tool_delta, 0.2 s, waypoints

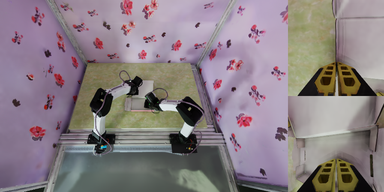R 30 936 453, -35 83 44, 92 39 0, 0. L -95 898 551, -7 91 41, 100 7 1, 1. Camera 951, 1 87 50, 100 -1 0

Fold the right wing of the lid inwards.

R493507502498497500500 L499499491503524499499
